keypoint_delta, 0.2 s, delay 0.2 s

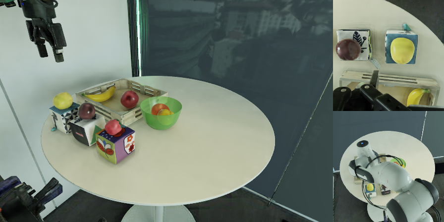R -347 144 561, -1 100 0, -84 0 55, 88. Camera 387, 2 49 87, 100 -3 0

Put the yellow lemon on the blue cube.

R501500500500499500500500500
